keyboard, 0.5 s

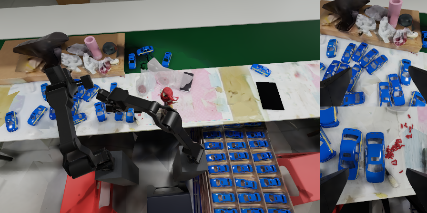R -194 830 425, 3 94 33, 100 -2 -4, 86. L -423 653 471, -28 66 70, 93 1 36, 86. Camera 934, -1 88 47, 100 1 0

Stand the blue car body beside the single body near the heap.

R> a1 r1
